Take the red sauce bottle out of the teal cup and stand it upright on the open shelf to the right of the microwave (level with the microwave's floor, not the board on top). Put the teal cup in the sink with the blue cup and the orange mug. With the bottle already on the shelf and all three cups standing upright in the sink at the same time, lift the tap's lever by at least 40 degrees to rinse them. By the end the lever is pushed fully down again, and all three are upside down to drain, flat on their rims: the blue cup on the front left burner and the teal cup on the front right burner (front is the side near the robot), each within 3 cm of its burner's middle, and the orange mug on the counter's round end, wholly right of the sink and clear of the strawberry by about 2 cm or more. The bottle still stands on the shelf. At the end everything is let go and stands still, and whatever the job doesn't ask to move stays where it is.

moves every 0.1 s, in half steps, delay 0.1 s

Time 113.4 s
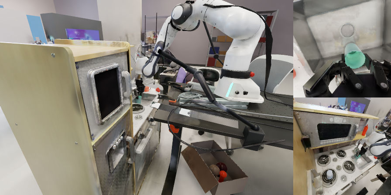C523 R485618520492600501446497416049e563472485

R522384466469528502490
R523408451465530501490
R525434437460532500490
R528452431457534500490
R528458431456534499490
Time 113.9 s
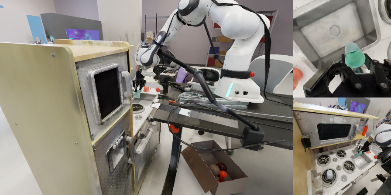C523 R484604517485598485431478431049e573463489

R525460432456536496490
R521462433454536495490
R516466432453536494490
R512470431453536491490
R510472430453536491490
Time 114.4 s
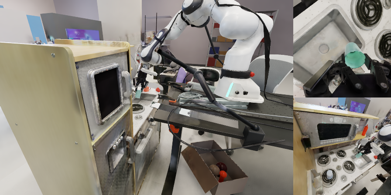C523 R486601507478591464418463456049e580464494

R508472430451534489490
R506472431449532488490
R506474431449532485490
R504474434449530485490
R500476436449530485490
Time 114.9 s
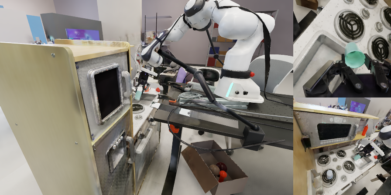C523 R487600496473579445409460486049e584468497

R497478436448528484490
R495480438446528483490
R494480437446526480490
R493480438446524480490
R491480437446522480490
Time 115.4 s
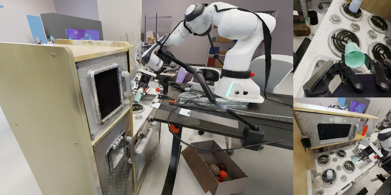C523 R486601485468564430406469514049e586475499

R492482442449520480490
R491482450453516481490
R493480459459512483490
R492482472464510487490
R494482482468508488490
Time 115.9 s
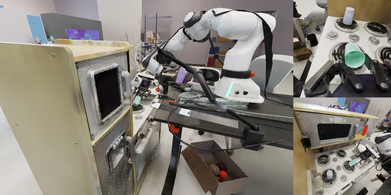C523 R486603475466548419406485531049e586485500

R495484488472506489490
R497486492475504489490
R498488493477504490490
R498490493478502489490
R500488494482500490490e487514494
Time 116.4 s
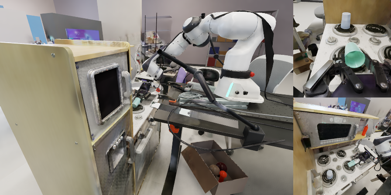C523 R485605473463538415407495537049e586492500

R501486496487498494490
R501486496491498495490
R503484497494496495490
R504484498497496495490
R504484498497496495490
